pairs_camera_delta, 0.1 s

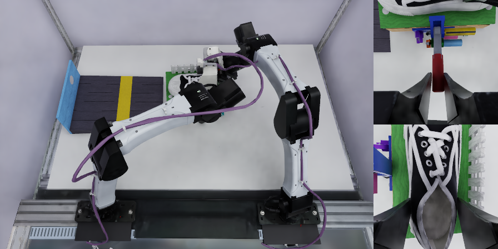R 106 -172 1000, -72 26 64, -6 -95 31, 67. L 57 -51 882, -1 -28 96, 100 -4 -1, 19. Camera 955, -2 -48 -88

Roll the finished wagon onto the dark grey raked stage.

R: position x=-1 y=-12 z=+6 rotation rx=+0.8 ry=-0.7 rz=+0.7 grip=-18 | L: grip=-1
